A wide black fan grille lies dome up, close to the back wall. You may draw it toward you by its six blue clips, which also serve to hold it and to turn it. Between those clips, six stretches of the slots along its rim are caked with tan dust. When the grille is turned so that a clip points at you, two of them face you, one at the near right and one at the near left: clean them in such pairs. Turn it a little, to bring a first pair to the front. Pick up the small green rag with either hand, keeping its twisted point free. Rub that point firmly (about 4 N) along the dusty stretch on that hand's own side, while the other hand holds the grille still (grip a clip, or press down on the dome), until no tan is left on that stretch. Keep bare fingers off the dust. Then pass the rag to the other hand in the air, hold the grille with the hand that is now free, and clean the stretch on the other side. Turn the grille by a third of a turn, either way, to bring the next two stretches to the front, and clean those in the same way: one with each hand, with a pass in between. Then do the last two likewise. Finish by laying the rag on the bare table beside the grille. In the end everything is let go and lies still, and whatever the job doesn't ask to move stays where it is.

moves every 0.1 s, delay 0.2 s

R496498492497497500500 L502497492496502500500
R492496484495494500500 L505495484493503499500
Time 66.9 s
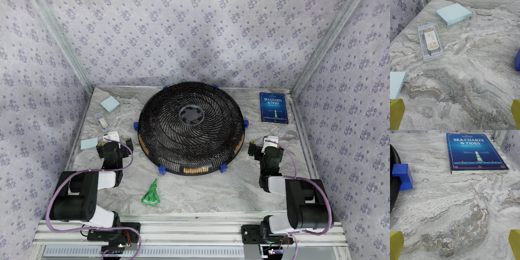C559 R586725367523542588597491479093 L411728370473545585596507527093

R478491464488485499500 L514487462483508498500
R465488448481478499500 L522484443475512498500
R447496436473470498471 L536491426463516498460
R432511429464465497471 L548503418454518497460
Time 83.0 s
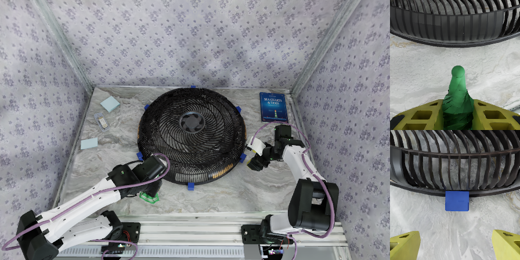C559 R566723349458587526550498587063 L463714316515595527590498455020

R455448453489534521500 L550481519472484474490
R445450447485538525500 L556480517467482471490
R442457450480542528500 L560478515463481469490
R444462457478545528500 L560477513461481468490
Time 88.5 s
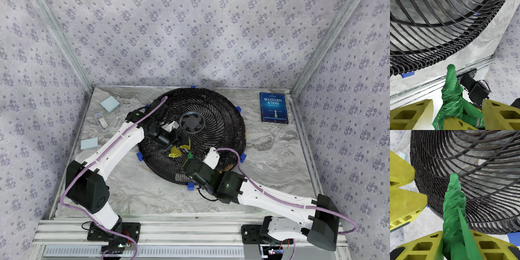C559 R498697329461567563572565476019 L492692341571568485570433526041

R527498477498484488490 L442523465525526508511
R542500467496476482490 L432533466532530511500
R560505464495468475490 L427539479537533513500
R570512465494464469490 L426542490539535514500
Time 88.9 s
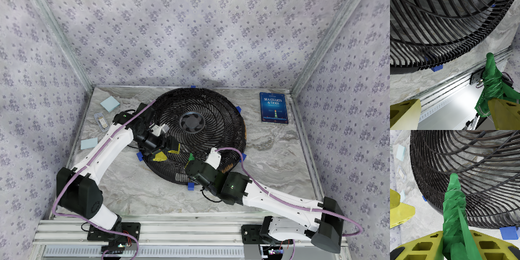C559 R501695325458569559577562482019 L479696336566573485575434506063

R579521474493461465490 L430544504540537514500
R581527477491457463490 L433544514542539514500
R580530486490455463490 L440543528544540514500
R577528491489452465490 L445542537545540514500
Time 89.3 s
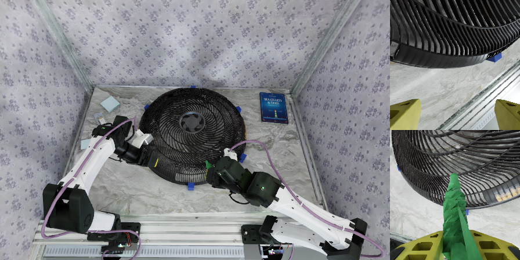C559 R522694319461580545591541507019 L456709333555584496578447466063

R567524500489451469490 L458537541541537514500
R558521509490452473490 L468536542536534513500
R540521510492459480490 L484533533526526510500
R527522508494467486490 L496530524518518507500
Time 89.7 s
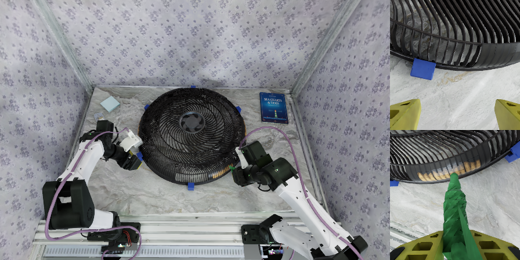C559 R550704322483596523590506542019 L438723346546587516563481424063

R513522503496477492490 L506528516511511505500
R507526499496487495490 L511528512507506504500
R506523499497494497490 L512523507504504503500
R504516501497498498490 L508517503502502502500
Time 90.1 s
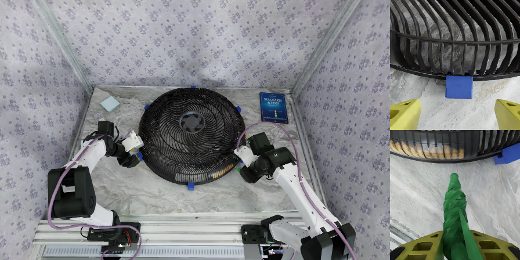C559 R555709324488598516577499564019 L437731353545587522553494415063

R503509503 L502511500
R504507502 L501508497
R504507500498502499490 L501509494
R504507499497502499490 L501509492497500501500
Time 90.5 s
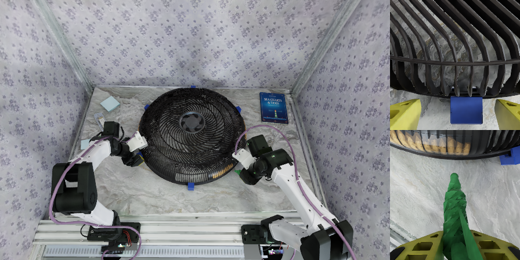C559 R555713324488598515573498568019 L440734356545586525550499413063

R505506499497503499490 L501509492497500501500
R504505499497502499490 L501509491497500501500
R503503499 L501508493
R501502499 L501505496
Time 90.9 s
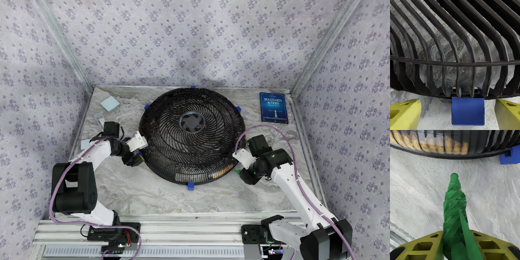C559 R556714325489598514574499567019 L440735355544586524550498414063

hold
hold
hold
hold
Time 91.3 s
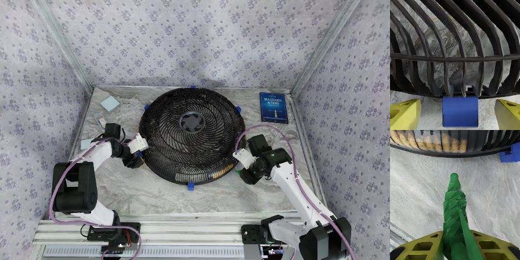C559 R556714325489598514574499567019 L440736354544587523550498414063

L500500499500500500460
L500499499500500500460
L500499500500500500460
L500499500500500500473
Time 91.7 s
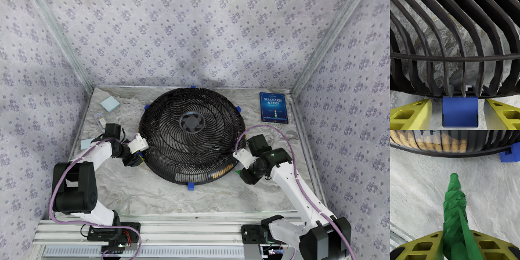C559 R556714325489598513574499567019 L440736354544587523550497414027

L500499500500500500474
L500499500500500500474
R498500505 L498502497498500501490
R496501510 L497506493496500502490
R492501519 L495510489494500503490
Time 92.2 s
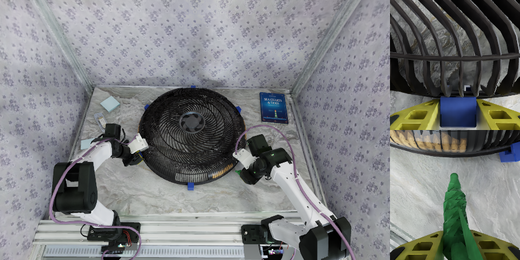C559 R556714325489599513574499567019 L440736354544587523550497414027

R487498527503499501490 L494513486492499504490
R485492532507499503490 L495513486493500504490
R484487532510499505490 L495513486493500504490
R483485529512499506490 L497512485493501503490
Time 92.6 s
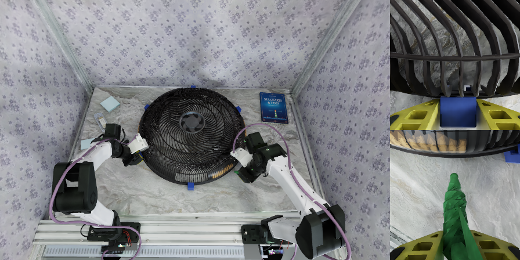C559 R555717327491599508574502567019 L440736354544587523550497414027

R482484528513499508490 L498513484492502503490
R479486521511499508490 L498513484492502503490
R475485519511500509490 L498512484492502503490
R467485513510502510490 L498512484492502503490
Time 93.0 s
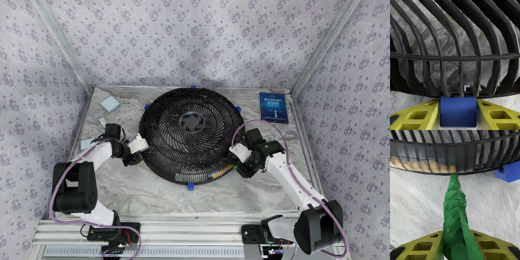C559 R554717331490599512574500567019 L440736354544587523550497414027

R461485507509504511490 L498513484492502503490
R454485503509506513490 L498512484492502503490
R450484501510508514490 L498512484492502502490
R449483501511511515490 L498512484492502502490
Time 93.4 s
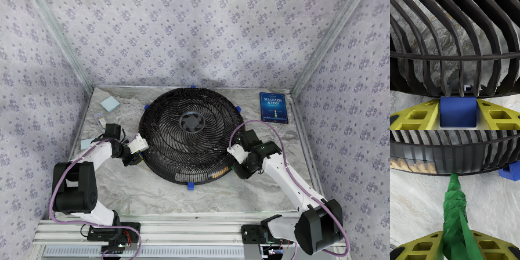C559 R551717329493599512577498564019 L440736354543587523550497414027

R448483503511512515490 L498512484492502502490
R444483503511512517490 L498512484492502502490
R446483505511514517490 L498512484492502502490
R447483508511515516490 L498512484492502502490
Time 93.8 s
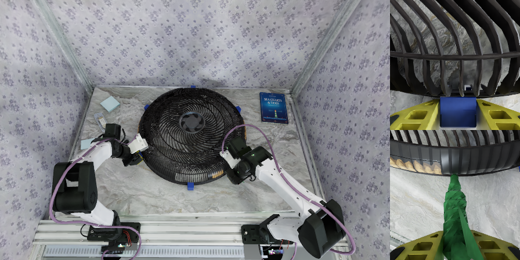C559 R543716324494599513582497558019 L440736354543587523550498414027

R443483507511514517490 L498512484492502502490
R443484508510514517490 L499511484492502502490
R445484510510516515490 L499511484492502502490
R445483512510515515490 L498511484492502502490
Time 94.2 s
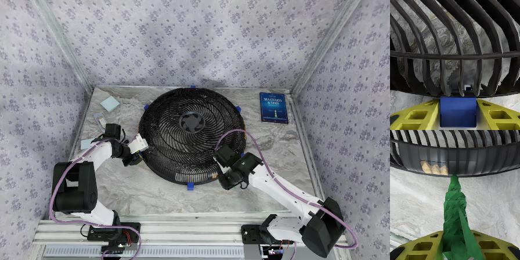C559 R534717319495599515589497546019 L440736354543587523550498413027

R447482513510514514490 L499511484492502502490
R456481517511513513490 L499511484492502502490
R461481519511510513490 L499511484492502502490
R468483514509506512490 L498511485493501502490
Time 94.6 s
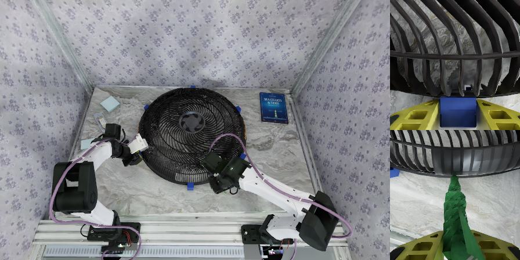C559 R527717316497599515594498535019 L440736354543587523550498413027

R475485508507503510490 L497511486493500502490
R486488499505501507490 L496511487493499503490
R497491491502500503490 L496511488493499503490
R510489494504496503490 L496511488493499503490
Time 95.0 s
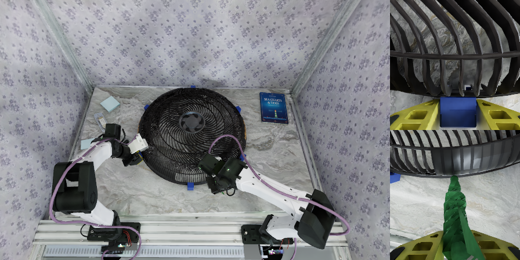C559 R526717315497599516595498531019 L440736354543587523550498413027

R523486497506493504490 L496511488493499503490
R536483503510487505490 L496511488493499503490
R543480509512483506490 L496511488493499503490
R539483510512482505490 L496511488493499503490
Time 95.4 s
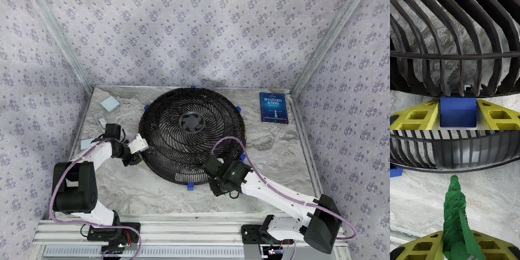C559 R531715314493598520594500534019 L440736354543587523550498413027

R531486507510481504490 L496511488493499503490
R515492502506483502490 L496511488493499503490
R505495499504486502490 L496511488493499503490
R497497497502489502490 L496511488493499503490
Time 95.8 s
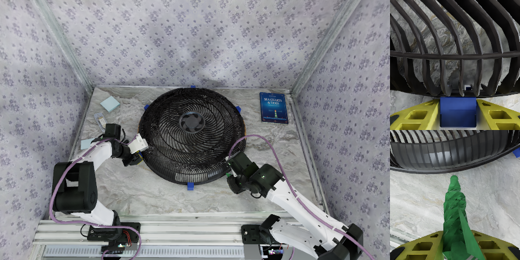C559 R544710318488595529591499542019 L440736354543587523550498413027

R497497497501493502490 L496511488493499503490
R497496499502496502490 L496511488493499503490
R497496499502497503490 L496511488493499503490
R497496499502497503490 L496511488493499503490
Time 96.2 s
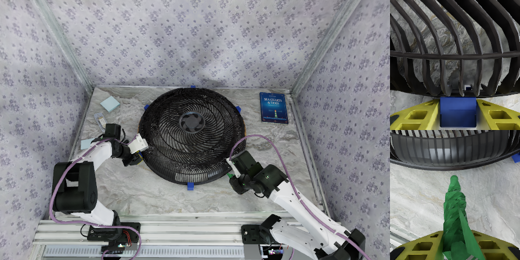C559 R545710317487595529587497549019 L440736354543587523550498413027

R497496499502498503490 L496511488493499503490
R497496499501498503490 L496511488493499503490
R498498500 L496511488493499503490
R498499500 L496511488493499503490
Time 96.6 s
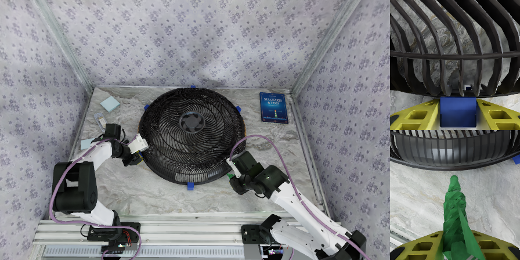C559 R544710317485594529586498551019 L440736354543587523550498413027

L496511488493499503490
L496511488493499503490
L496511488493499503490
L496511488493499503490
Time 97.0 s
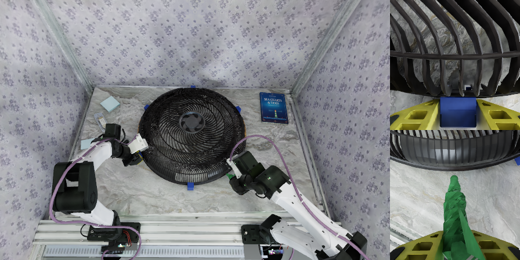C559 R544709317483594529586499552018 L440736354543587523550498413027

L496511488493499503490
L496511488493499503490
L496511488493499503490
R506498499500499499490 L498502494497500501490
R513497497500497499490 L500494500500500500490
R530493497498492498490 L500495495499493500490
R544491495495487496490 L500496490497486501490
R543493496493484495490 L506497476496474501490
R532492497493480495490 L511498466496463501490
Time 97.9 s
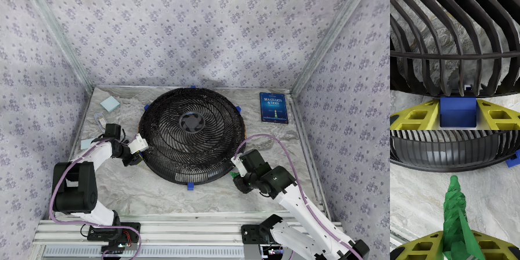C559 R550708319483594531586499552018 L440736353543587523551498414027

R514500497495481498490 L518498460497455501490
R504511497496485499490 L521498462498450500490
R498515495496489500490 L525496469500449499490
R497517495496493500490 L526496473502447497490
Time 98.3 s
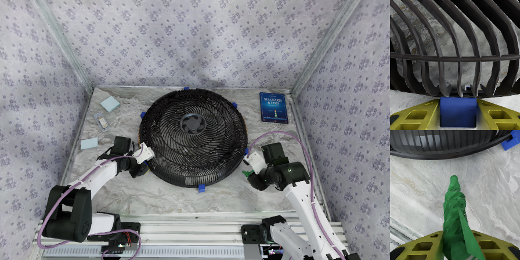C559 R561707320484595526580497560018 L449736340536588530566498425027

R498510499498497501490 L530494480503447496490
R498505501 L533493484505446495490
R498502501 L538493489505446494490
R498501500 L544492491505446492490
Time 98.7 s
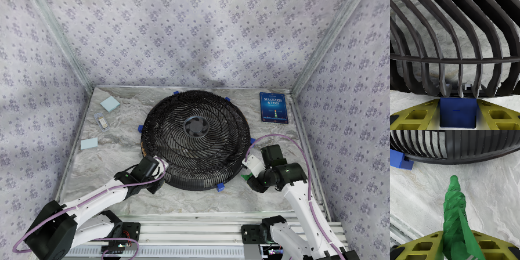C559 R561711318483596523575498566018 L465736325526589537583499445027

R499502499 L550489496505448491490
R499502498 L553491496504449490490
R500502499 L549493498503453491490
R500501499 L547494500503456491490
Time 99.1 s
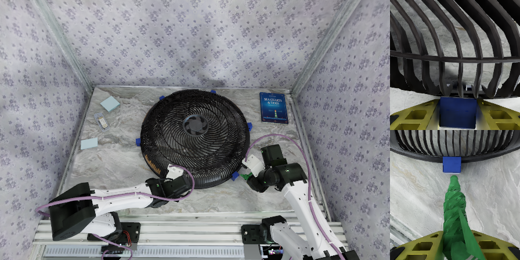C559 R561711319482596523575498566018 L486736318509588546598500479027

R500501499 L533495503503463492490
L522495505503469492490
L509495506502476492490
L504495507502481492490
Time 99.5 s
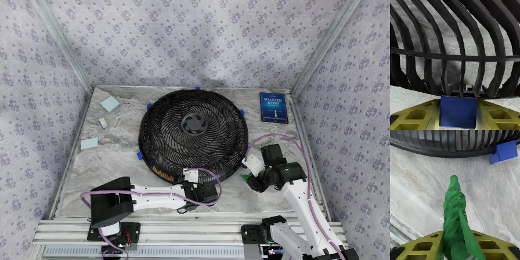C559 R561712319482596522575499566018 L500736316499588548600500503027

L505501503501495496490
L506508499500507500490
L506508499500507500490
L504508500500505500490
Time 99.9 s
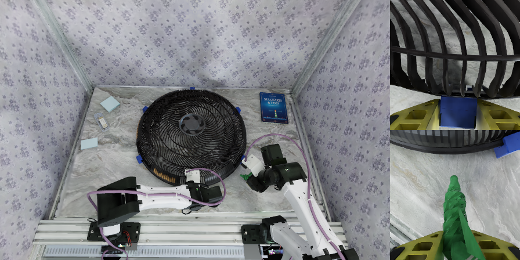C559 R561712319482596522575499566018 L501736316497588548600499508027

L504507500499504499490
L504507500499503499490
L504507501499503499490
L504507501499503499490
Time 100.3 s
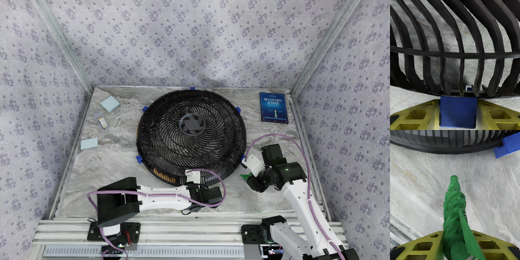C559 R561712319482596522575499566018 L501737316497587549600500506027

L504507501499503499490
L503507500499503499490
L502504500499501500538
L500500500500500500538
L500498499500500500529
L501496499
L501488490
L500479482
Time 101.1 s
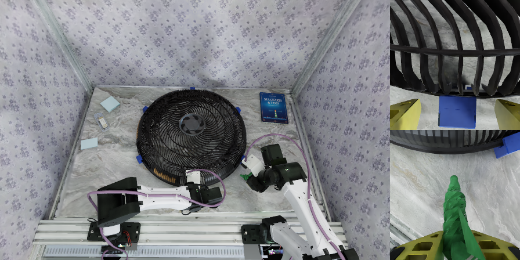C559 R561712319482596522575499566018 L501737316498587549600500505063

L487475478500504500500
L475470481501508499500
L449471492501516498500
L428479500501524499500
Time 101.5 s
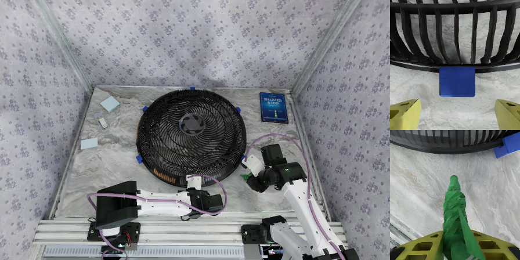C559 R561712319482596522575499566018 L501735310499587549600501501063

L420486513500532499500
L427487524500536497500
L437487535501541496500
L443488539502546498500
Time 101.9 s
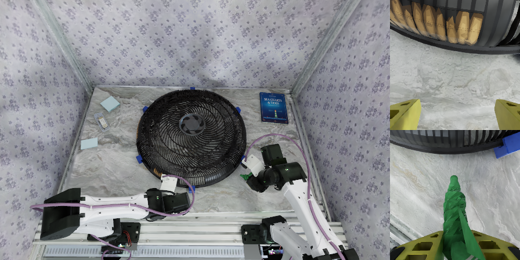C559 R561712319482596522575499566018 L473731309507588547599501483063

L449490547503552499500
L451490555503558498500
L455489566504561495500
L459483580507564492500
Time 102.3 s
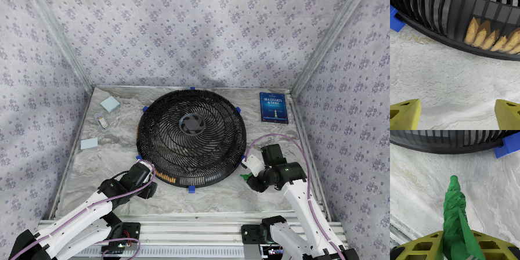C559 R561712319482596522575499566018 L450730321516590540593500463063

L472477584513559488500
L481479578516552488500
L500491555516540490500
L519499534515528492500
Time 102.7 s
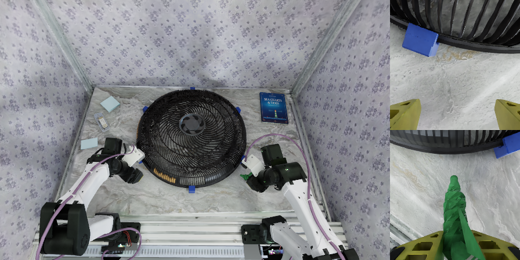C559 R561712319482596522575499566018 L435732337529593522575493434063

L527501519512518493500
L523502518510510494500
L515500514508505494500
L510497510506503495500
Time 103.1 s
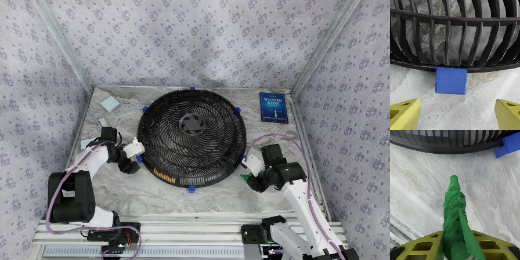C559 R561712319482596522575499566018 L436735347538590519555495417063

L507493509505502495500
L507492508505502495500
L507493508504502495500
L507493508504502495500
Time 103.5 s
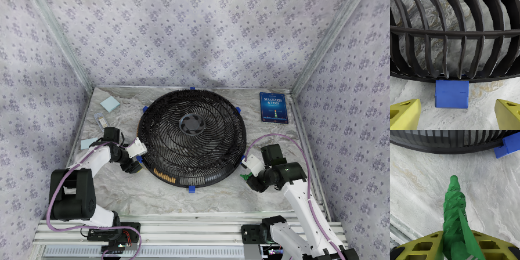C559 R561712319482596522575499566018 L438736348539590521553496415063

L506493507504502496500
L504494506503502497500
L502495504503501498500
L501496503
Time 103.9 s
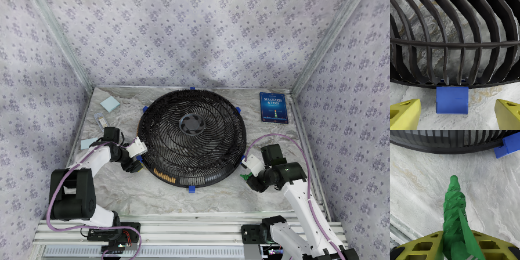C559 R561712319482596522575499566018 L439736349542588522552496415063

L499497503
L499498502
L498498502
L499498501
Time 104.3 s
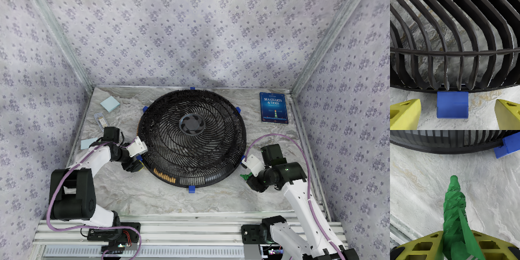C559 R561712319482596522575499566018 L440735349544587523551497414063

L499498501
L499498501
L499498501
L499498501
L499498501
L499498501
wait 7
